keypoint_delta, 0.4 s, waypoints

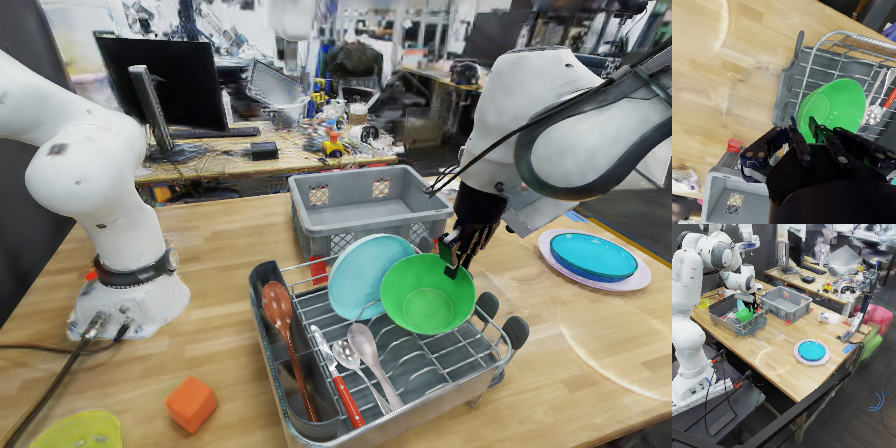R 222 381 435, -4 100 0, -81 -3 -58, 28. Camera 545, 1 56 83, 100 -2 0

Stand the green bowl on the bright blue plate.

R498503501477499486521500518
